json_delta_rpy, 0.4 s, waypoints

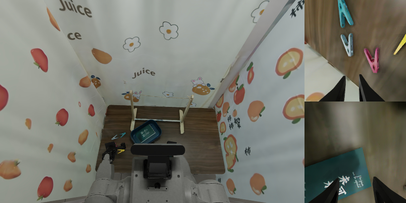R 306 -111 53, 25 2 -97, 96 -15 25, 45. L 317 336 93, 56 15 -82, -79 -22 -58, 18. Camera 45 13 1304, 47 2 -88, 2 -100 -1

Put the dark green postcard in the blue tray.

{"right": {"position": {"x": -20.7, "y": -27.9, "z": -8.2}, "rotation": {"roll": -2.5, "pitch": 1.1, "yaw": -4.1}, "grip": 0.52}, "left": {"position": {"x": 0.1, "y": 0.3, "z": 0.3}}}
